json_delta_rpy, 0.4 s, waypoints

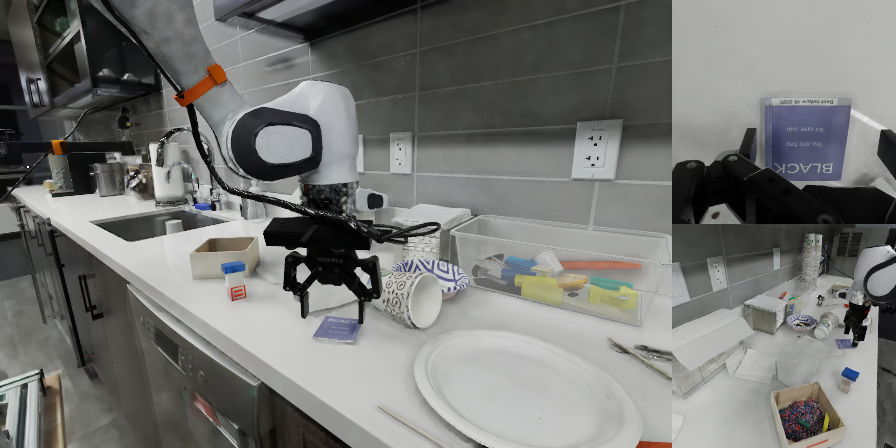R 454 -141 25, -2 -1 -100, -56 83 0, 88. Camera 152 -517 294, 62 75 -23, 76 -65 -4

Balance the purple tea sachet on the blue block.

{"arm": {"position": {"x": 6.0, "y": -1.5, "z": -21.9}, "rotation": {"roll": 0.6, "pitch": -0.7, "yaw": 0.0}}}
